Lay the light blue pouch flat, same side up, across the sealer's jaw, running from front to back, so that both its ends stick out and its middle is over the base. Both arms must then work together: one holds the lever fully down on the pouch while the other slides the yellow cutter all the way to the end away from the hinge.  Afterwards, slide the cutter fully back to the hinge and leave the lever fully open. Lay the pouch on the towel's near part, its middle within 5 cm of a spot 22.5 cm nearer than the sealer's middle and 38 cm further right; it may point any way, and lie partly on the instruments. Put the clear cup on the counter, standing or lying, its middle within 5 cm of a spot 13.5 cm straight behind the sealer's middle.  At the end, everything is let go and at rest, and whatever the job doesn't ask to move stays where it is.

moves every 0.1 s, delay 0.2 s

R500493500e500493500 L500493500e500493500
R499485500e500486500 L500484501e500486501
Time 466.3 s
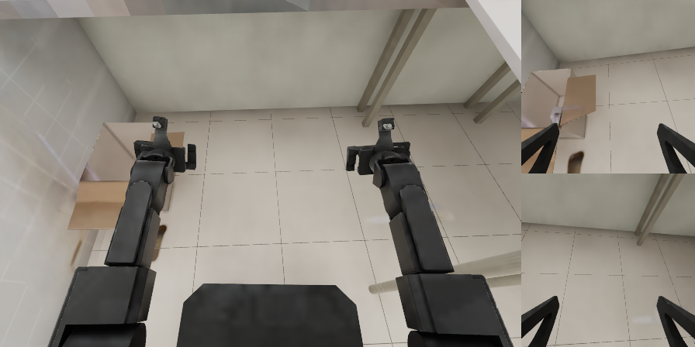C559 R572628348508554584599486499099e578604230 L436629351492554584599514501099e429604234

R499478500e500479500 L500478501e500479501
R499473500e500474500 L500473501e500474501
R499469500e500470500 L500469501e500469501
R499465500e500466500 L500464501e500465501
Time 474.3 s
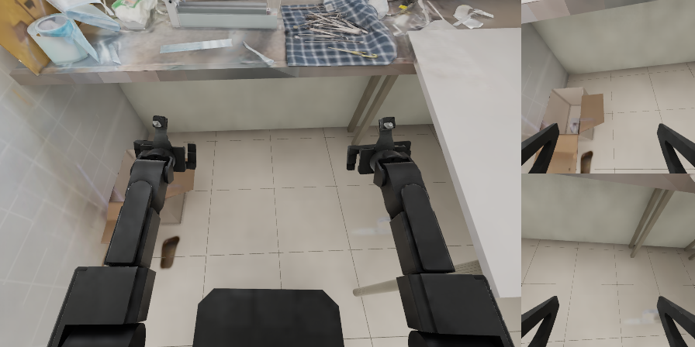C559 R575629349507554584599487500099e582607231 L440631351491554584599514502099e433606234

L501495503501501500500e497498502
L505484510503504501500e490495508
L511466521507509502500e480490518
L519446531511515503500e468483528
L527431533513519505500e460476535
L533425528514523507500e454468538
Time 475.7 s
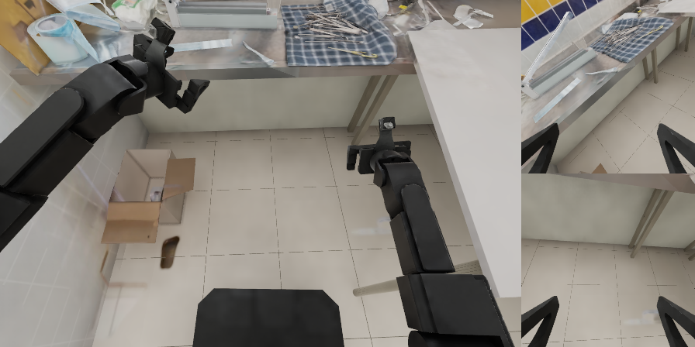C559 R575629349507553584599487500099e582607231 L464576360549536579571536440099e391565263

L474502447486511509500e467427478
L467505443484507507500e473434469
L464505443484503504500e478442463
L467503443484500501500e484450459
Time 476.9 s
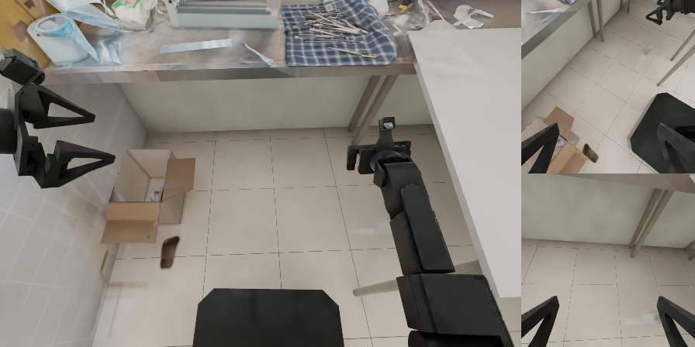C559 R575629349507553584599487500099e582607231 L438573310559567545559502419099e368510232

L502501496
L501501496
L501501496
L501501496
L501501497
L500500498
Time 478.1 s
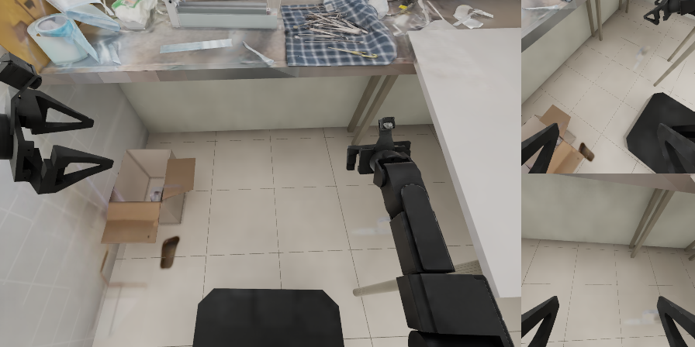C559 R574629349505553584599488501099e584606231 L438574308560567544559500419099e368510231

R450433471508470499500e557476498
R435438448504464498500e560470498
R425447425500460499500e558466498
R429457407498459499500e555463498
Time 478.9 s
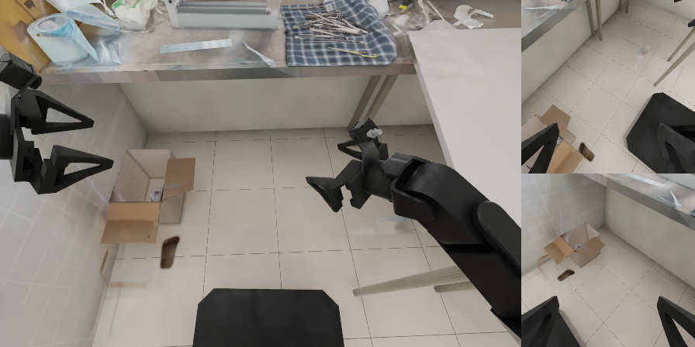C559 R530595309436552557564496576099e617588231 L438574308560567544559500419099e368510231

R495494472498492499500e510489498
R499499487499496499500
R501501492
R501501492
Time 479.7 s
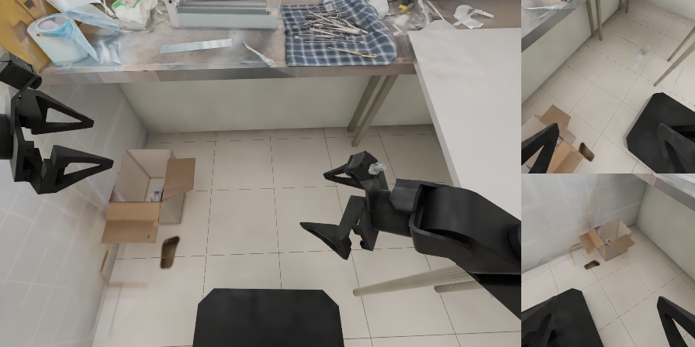C559 R524591292427555540548499588099e624582231 L438574308560567544559500419099e368510231

R500500497
hold
B505500500
B510501499
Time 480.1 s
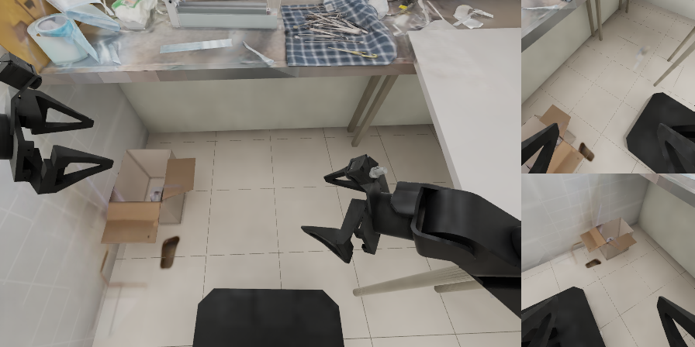C559 R524591290427556539547500588099e624581231 L438574308560567544559500419099e368510231

B515502500
B519502500
B521503500
B521503500
B521503500
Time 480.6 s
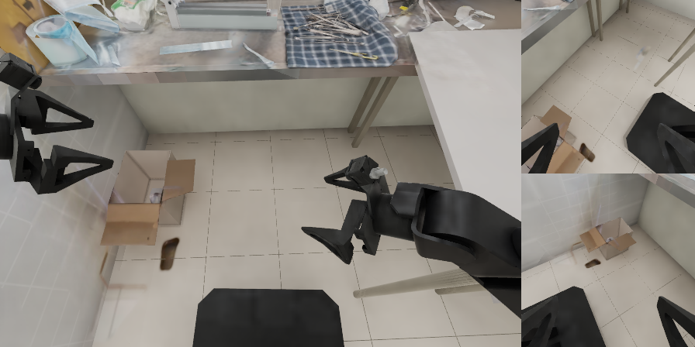C559 R524591290427556539547500588099e625581231 L438574308560567544559500419099e368510231

B521503500
B520503500
B520504500
B520504500
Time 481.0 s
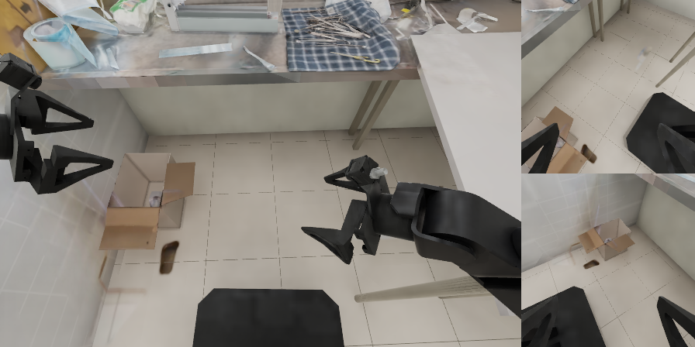C559 R517588290427556540548500588099e617578230 L431570309560567543558500419099e360507232

B521504500
B521504500
B521503500
B521503500
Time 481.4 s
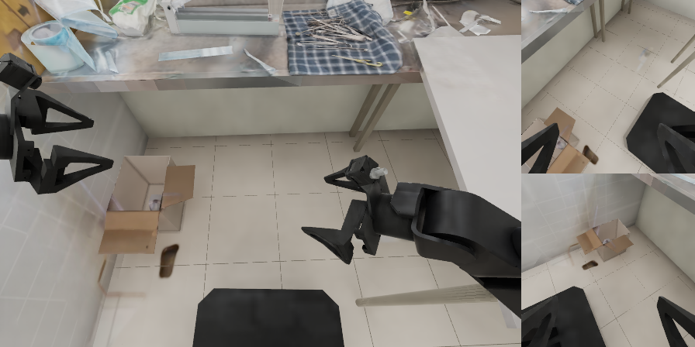C560 R519587288427556539547500588099e618577229 L432569308560567544559500419099e361506230

B521503500
B521503500
B521503500
B520504500
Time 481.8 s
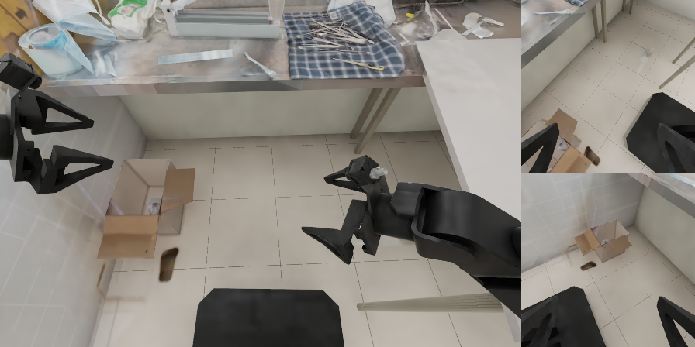C560 R522592293427556539547500588099e622582234 L436574313560567544559500419099e365510235

B520504500
B520504500
B520503500
B521503500
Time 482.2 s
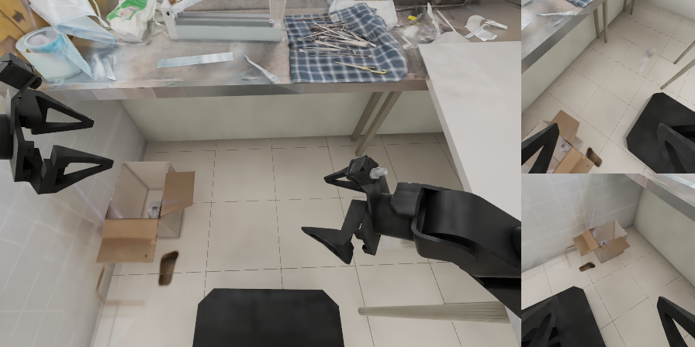C560 R517593288426556538546500589099e618583230 L431575306559567544560500420099e361512228

B521503500
B521503500
B521504500
B521504500
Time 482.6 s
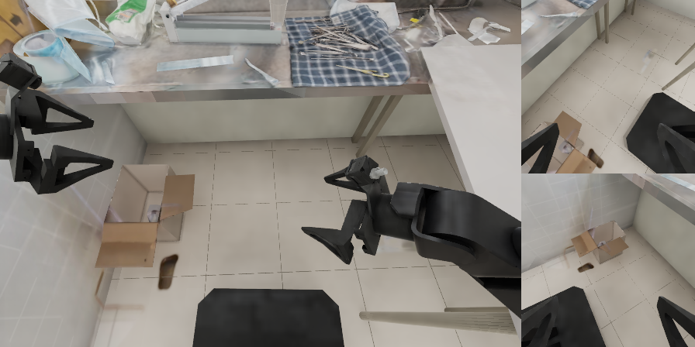C559 R522592291427556539547500588099e622581232 L436574310560567544559500419099e365510232

B521504500
B521503500
B520503500
B520503500
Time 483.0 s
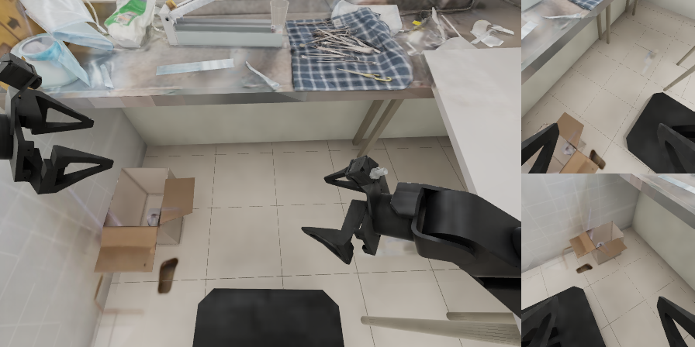C559 R523591290427556539547500588099e623580231 L436573309560567544559500419099e366509231

B520503500
B520503500
B521504500
B521504500
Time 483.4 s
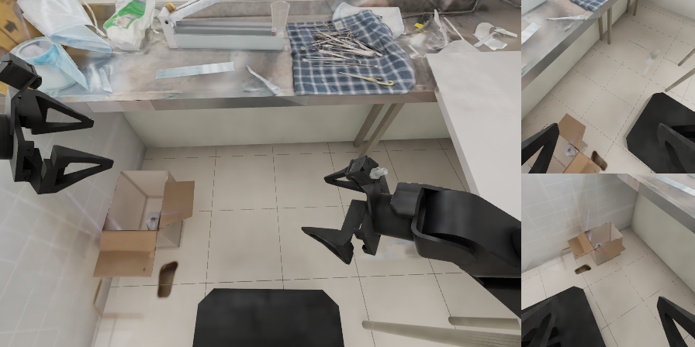C559 R523591291427556539547500588099e623580231 L436573309560567544559500419099e366509232

B521504500
B521504500
B521503500
B521503500
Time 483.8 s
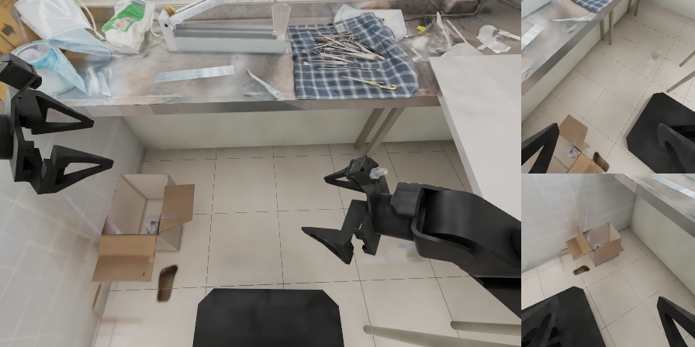C559 R524591287427556539547500588099e624581229 L437574306560567544559500419099e367510228

B521503500
B521503500
B520503500
B520504500
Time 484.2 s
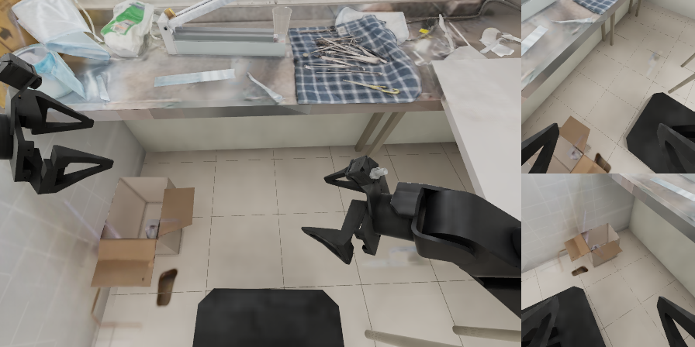C559 R521592288427556539547500588099e621581229 L435574307560567544559500419099e364510230

B520504500
B520504500
B521503500
B521503500
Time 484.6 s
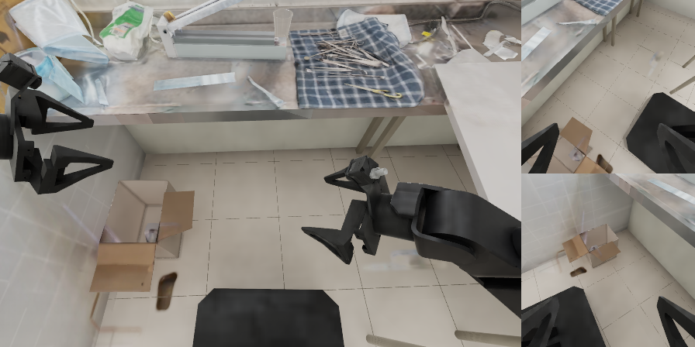C560 R522593289427556539547500588099e622583230 L436576308560567544559500419099e365512230

B521503500
B521503500
B521504500
B521504500
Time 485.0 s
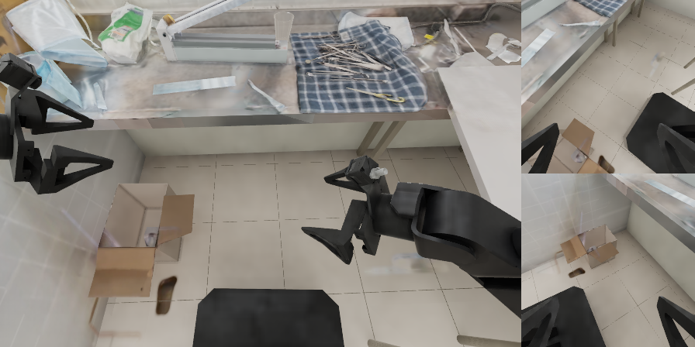C559 R524596289427556540548500588099e624585229 L438578309560567543558500419099e367514233

B521504500
B521503500
B520503500
B520503500
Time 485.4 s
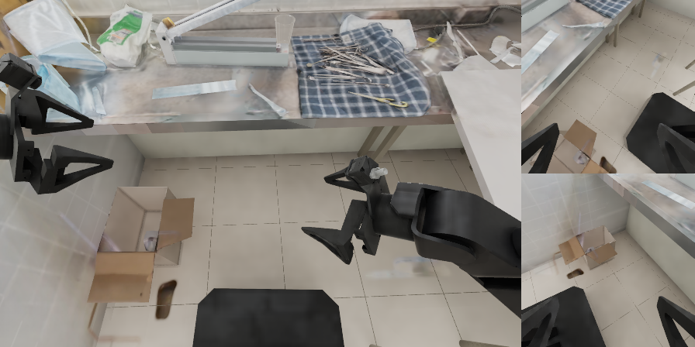C559 R523588289427556539547500588099e623578229 L437571307560567544559500419099e367507230

B520503500
B520503500
B521504500
B521504500
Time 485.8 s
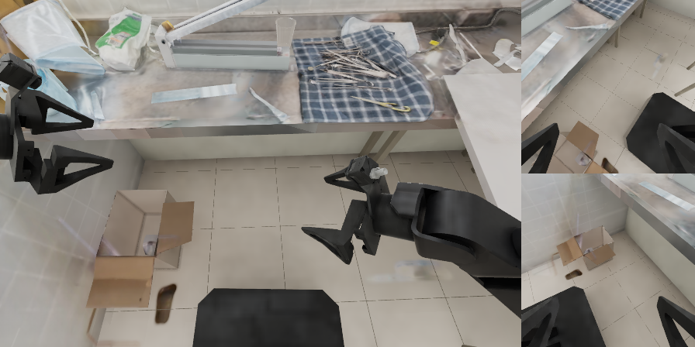C559 R524588292427556539547500588099e624578233 L438570310560567544559500419099e367507233

B521504500
B521503500
B521503500
B521503500
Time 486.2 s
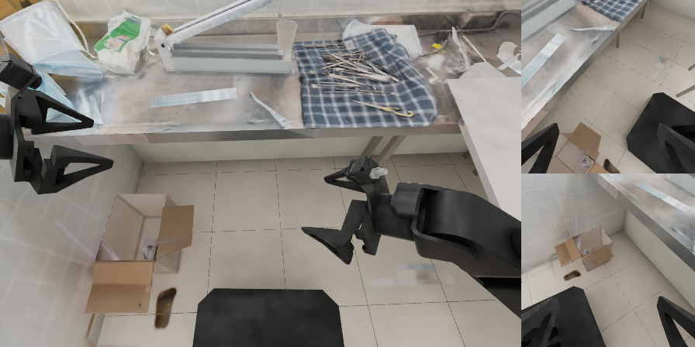C559 R525593292427556539547500588099e625583232 L439576311560567544559500419099e368512233

B521503500
B520504500
B520504500
B520504500
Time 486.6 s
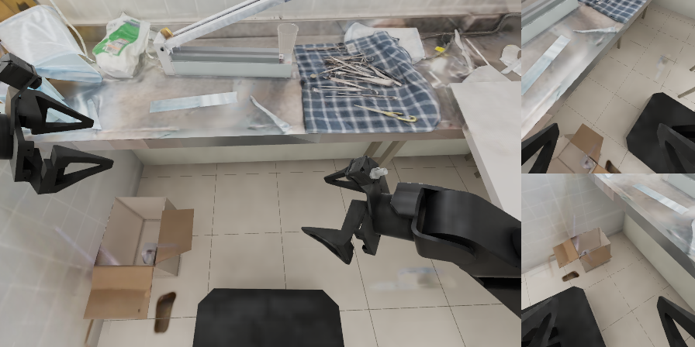C560 R522590290427556539547500588099e623580230 L436572308560567544559500419099e366509231

B520503500
B521503500
B521503500
B521503500
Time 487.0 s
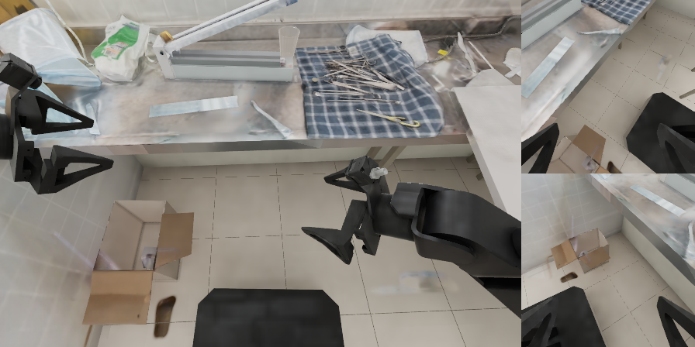C559 R522591289426556537544500590099e624580232 L435573305559567545561500421099e367509226

B521504500
B521504500
B521504500
B521503500
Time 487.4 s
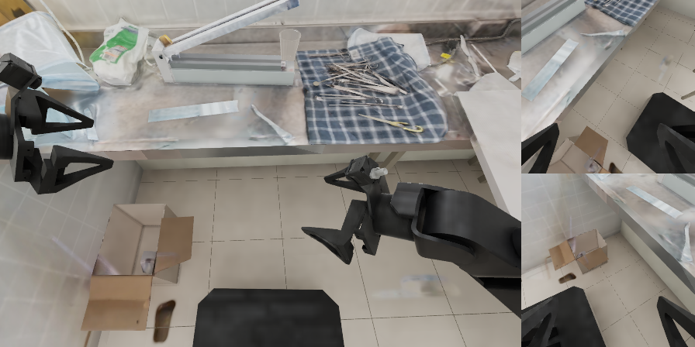C559 R526592291427556540547500588099e626582231 L440575310560567543559500419099e369511233

B521503500
B520503500
B520503500
B520503500
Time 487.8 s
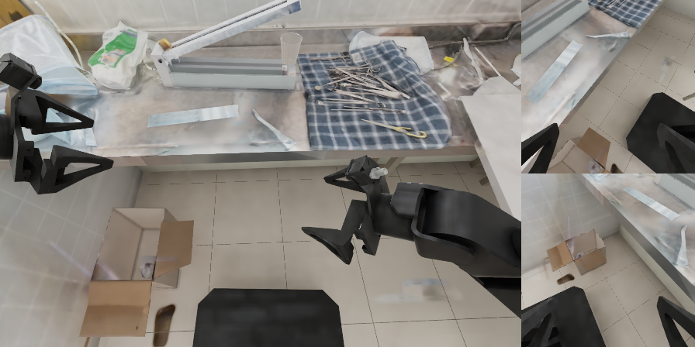C559 R523592290427556539547500588099e623582230 L437574309560567544559500419099e366511232

B520504500
B521504500
B521504500
B521503500
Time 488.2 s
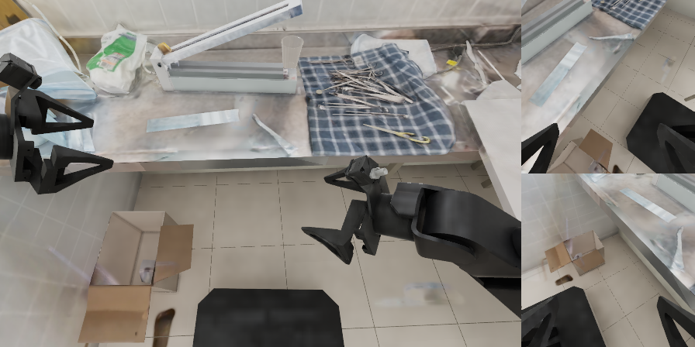C559 R524592289427556540547500588099e623582229 L438575309560567543559500419099e367511231

B521503500
B521503500
B521503500
B521504500
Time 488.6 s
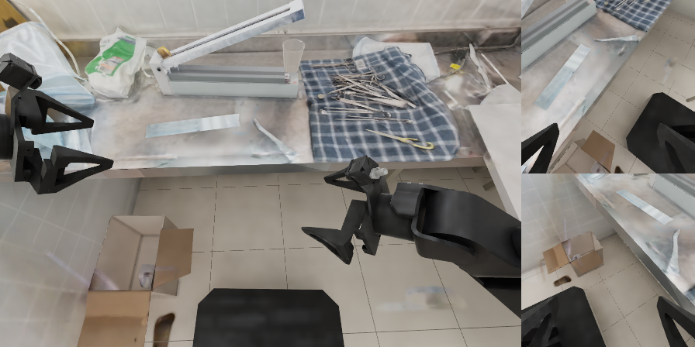C560 R518595291427556539547500588099e618585232 L432578310560567544559500419099e361514232

B520504500
B520504500
B520503500
B521503500
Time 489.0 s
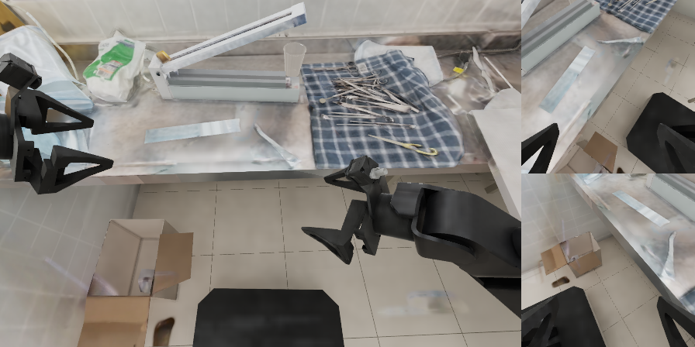C560 R523590289427556540548500588099e623580229 L437573309560567543558500419099e366509232

B521503500
B521503500
B521504500
B521504500
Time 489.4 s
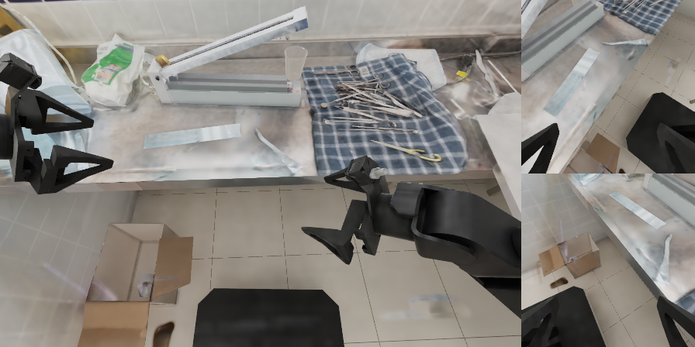C559 R523592289427556539547500588099e623582229 L437575308560567544559500419099e366511231

B520504500
B520503500
B520503500
B521503500
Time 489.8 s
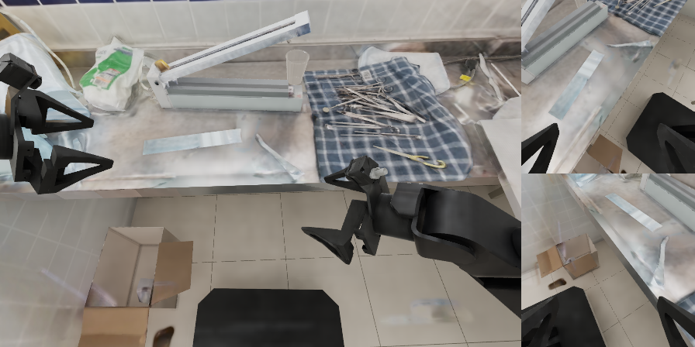C560 R524588290427556539546500589099e624577231 L437570308560567544560500420099e367506230

B521503500
B521503500
B521504500
B521504500
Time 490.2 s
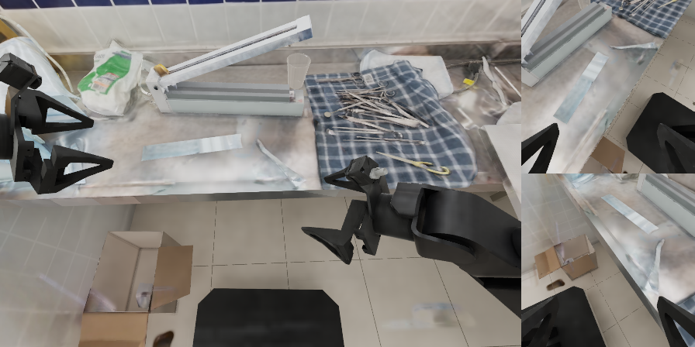C559 R523590290427556540547500588099e622580230 L436573309560567543559500419099e365509232

B521504500
B521503500
B520503500
B520503500
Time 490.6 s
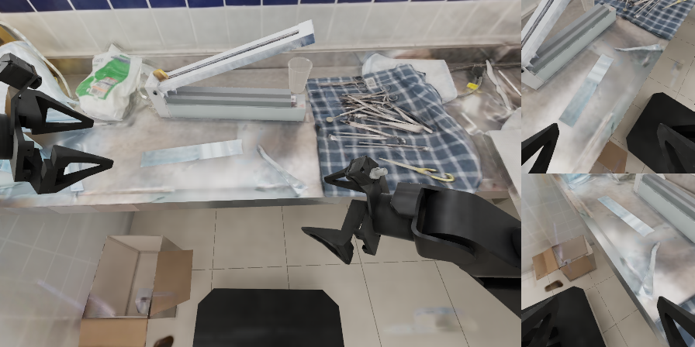C559 R523591290427556539547500588099e623580231 L437573309560567544559500419099e366509232

B520503500
B520504500
B521504500
B521504500
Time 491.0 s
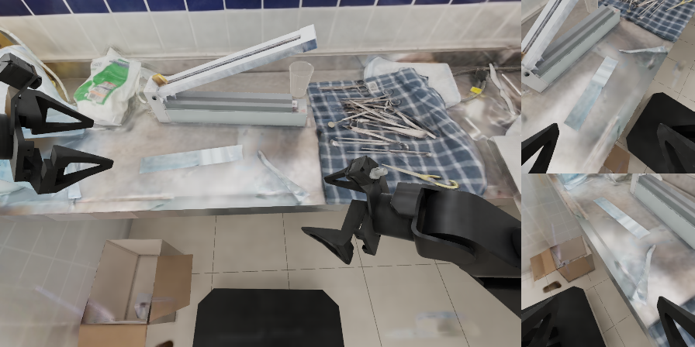C559 R523592291427556539547500588099e623582231 L437575309560567544559500419099e366511232

B521503500
B521503500
B521503500
B521503500
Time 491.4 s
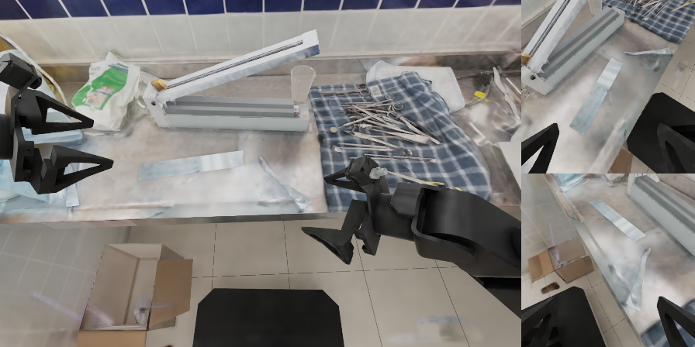C559 R521592290427556539547500588099e621582230 L435574309560567544559500419099e364511232

B521504500
B521504500
B520504500
B520503500
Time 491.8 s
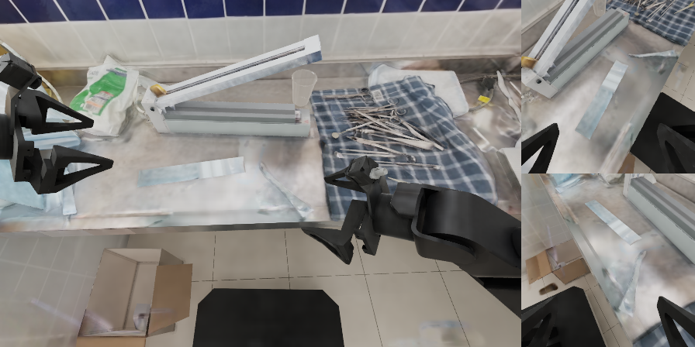C560 R520589292427556539547500588099e620579233 L434571311560567544559500419099e363508233

B520503500
B520503500
B521503500
B521503500
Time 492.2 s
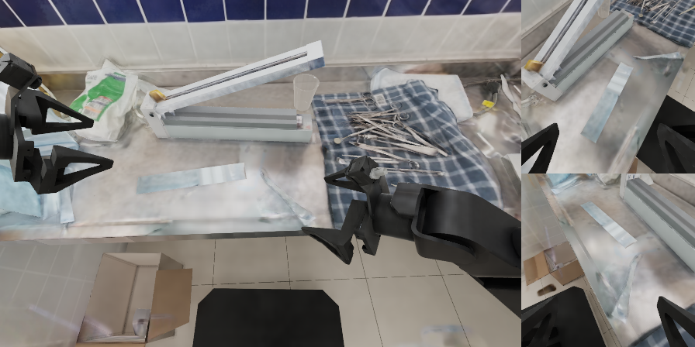C560 R521593286427556539547500588099e621582227 L435575305560567544559500419099e364511228

B521504500
B521504500
B521504500
B521503500
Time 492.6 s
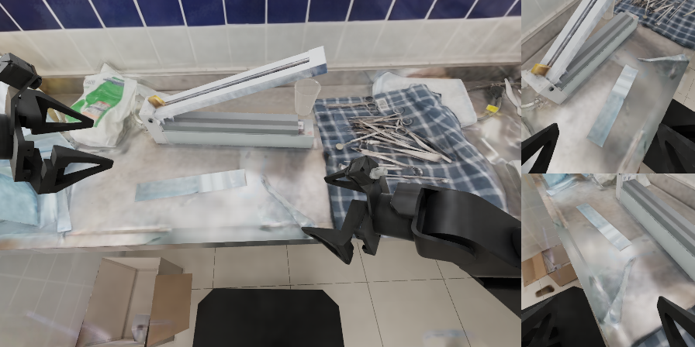C560 R522590288427556539546500589099e622580230 L435573306560567544560500420099e365509228

B521503500
B520503500
B520503500
B520504500
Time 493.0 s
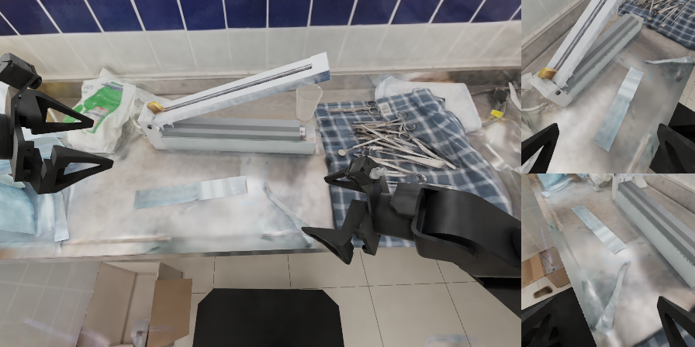C559 R521589289427556539547500588099e621579230 L435572308560567544559500419099e364508231

B521504500
B521504500
B521503500
B521503500
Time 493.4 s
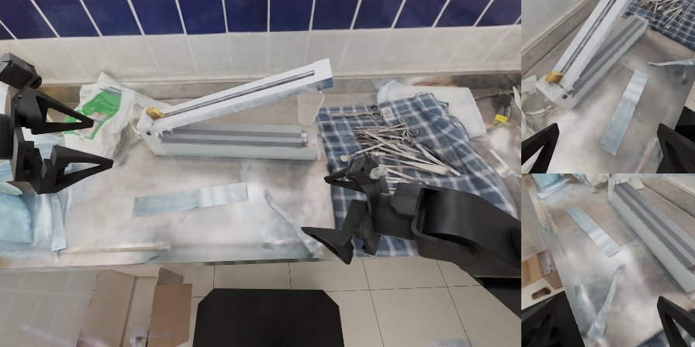C559 R523591290427556540548500588099e623581230 L437574310560567543558500419099e366510233

B521503500
B521503500
B520503500
B520504500
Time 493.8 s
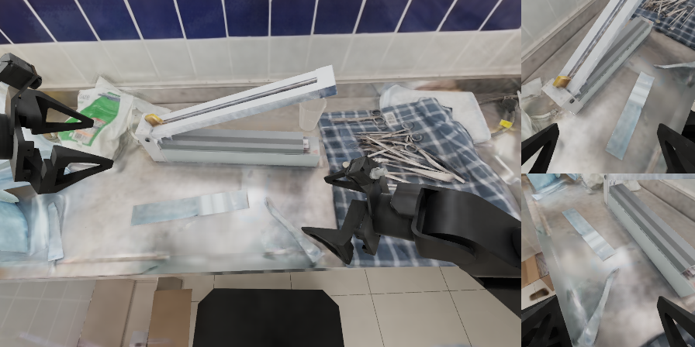C560 R520588291427556539547500588099e620577232 L433570310560567544559500419099e363506233

B515503500
B511502500
B506502500
hold
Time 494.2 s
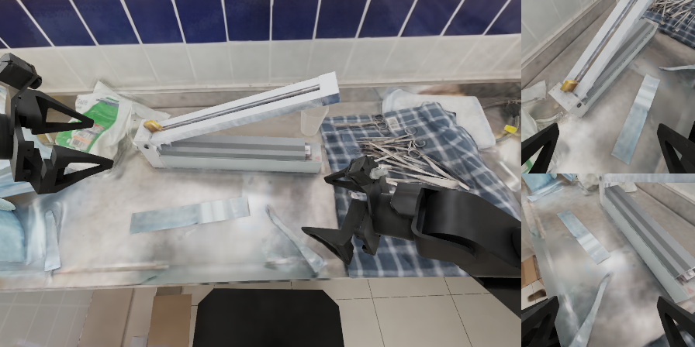C560 R522591288427556539547500588099e622580228 L436573306560567544559500419099e365509229

hold
hold
R489503501499497500500
R478506503499493500500
R466508507500490501493
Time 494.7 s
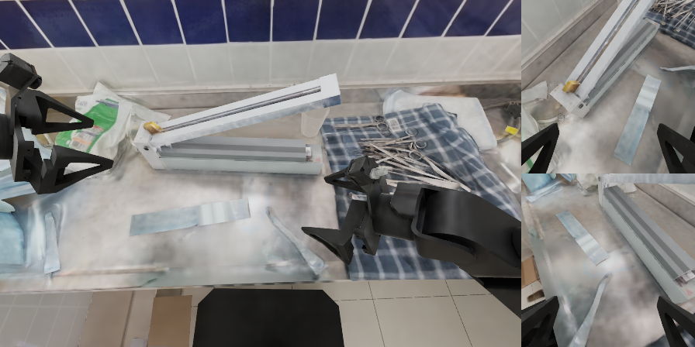C560 R522591287427556538546500589099e621581229 L436573306560567544559500419099e365509228

R460509510500489502493
R460511508500488502500
R475507508500493501500
R475507508499493501495
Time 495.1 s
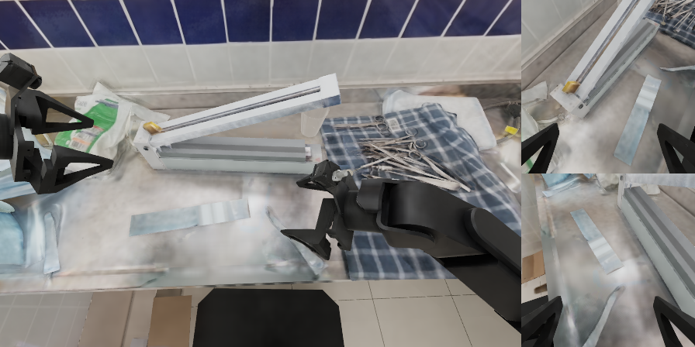C560 R510595287422557526532500595092e615585238 L436573306560567544559500419099e365509228

R468509506500490501494
R458509509499488502500
R472505507500493501500
R474506508500493501495
